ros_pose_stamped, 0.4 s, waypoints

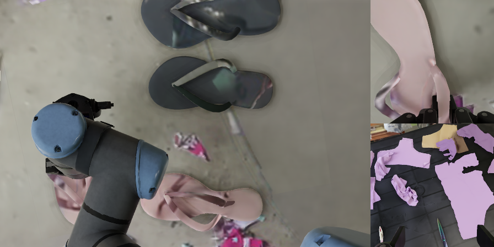R 374 -362 432, 51 1 -86, 1 -100 -1, 88. L 245 850 -672, -39 -8 -92, 9 -99 5, 16. Camera 468 786 368, -12 -12 -99, 3 -99 11
right_pose: {position: {x: 0.3736, y: -0.3623, z: 0.4321}, orientation: {x: -0.965, y: -0.003, z: -0.263, w: 0.005}}
right_gripper: {position: 0.0876}
left_pose: {position: {x: 0.2449, y: 0.8496, z: -0.6722}, orientation: {x: 0.979, y: 0.041, z: -0.199, w: 0.033}}
left_gripper: {position: 0.0160}

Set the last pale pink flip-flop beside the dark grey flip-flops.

left_pose: {position: {x: 0.2479, y: 0.8210, z: -0.6285}, orientation: {x: 0.983, y: -0.048, z: -0.172, w: 0.029}}
left_gripper: {position: 0.0001}
